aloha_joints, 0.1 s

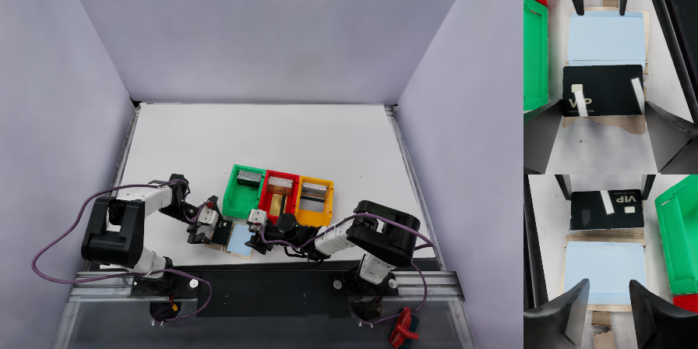R joints 63 96 23 48 -10 -5, 143 50 45, 23 88 -41, 97 -25 1, 41. L joints -7 86 36 -49 57 102, 166 162 49, -19 -81 -55, -97 24 -2, 85. Camera -169 17 957, 52 -1 -86, 0 -100 1
[-0.122, 1.504, 0.629, -0.851, 0.992, 1.783, 0.93, 1.105, 1.673, 0.403, 0.836, -0.181, -0.089, 0.45]

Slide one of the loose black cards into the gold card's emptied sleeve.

[-0.112, 1.523, 0.626, -0.860, 0.986, 1.787, 0.88, 1.119, 1.679, 0.405, 0.852, -0.176, -0.075, 0.46]
